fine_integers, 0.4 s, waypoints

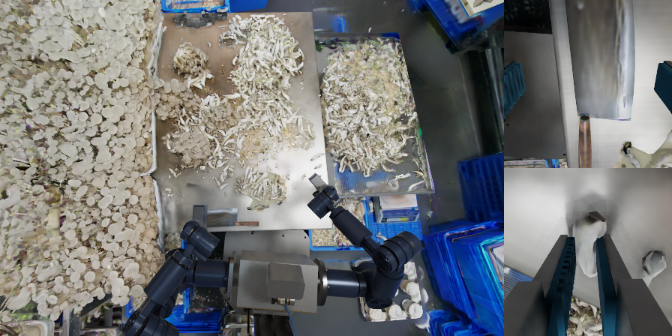R 399 -221 28, 16 -13 -98, 71 71 2, 12. L 188 315 165, -1 2 -100, 100 7 -1, 71. Camera 290 123 1242, 15 1 -99, 8 -100 1
39851,-22091,2827,11259,27190,-950,1151,18819,31512,16494,-21324,-22774,-68,7074

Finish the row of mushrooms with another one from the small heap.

39759,-22018,1603,11181,27227,-1060,1066,18816,31515,16495,-21322,-22775,-67,6994
